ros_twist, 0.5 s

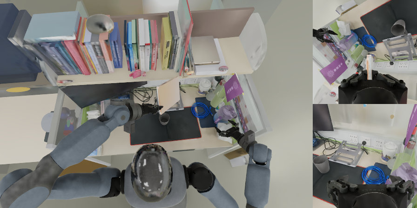R 304 -459 276, 76 30 -58, 37 -93 0, 103. L 349 -61 517, 38 -63 -68, 48 76 -44, 12. Camera -8 -22 1305, 43 -2 -90, -7 -100 -2

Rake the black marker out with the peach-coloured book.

right_twist: {linear: {x: 0.000, y: 0.000, z: 0.000}, angular: {x: 0.00, y: 0.00, z: 0.00}}
right_gripper: {position: 0.103}
left_twist: {linear: {x: 0.040, y: -0.021, z: 0.172}, angular: {x: 0.53, y: -0.24, z: 0.41}}
left_gripper: {position: 0.000}
